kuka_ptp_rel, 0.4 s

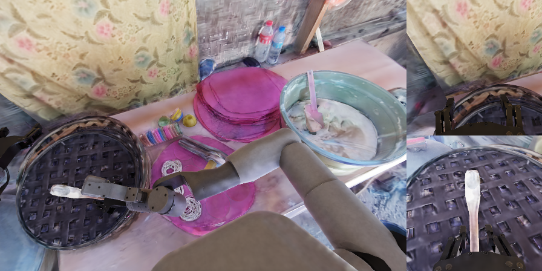R joints 71 10 -93 -102 79 26 -38, 400 239 106, 53 73 -44, 84 -51 17, 30. L joints -27 45 -7 -108 -49 61 -6, 575 344 277, 93 -22 -28, -24 -97 -2, 72. Camera 105 32 711, 51 -22 -83, -39 -92 0

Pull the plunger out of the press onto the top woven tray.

R: PTP_REL {A1 3.25, A2 4.26, A3 4.56, A4 -6.41, A5 7.14, A6 5.21, A7 -2.23}
R: GRIP(30.6)
L: PTP_REL {A1 -0.69, A2 1.47, A3 2.16, A4 -0.70, A5 -3.88, A6 0.59, A7 2.47}
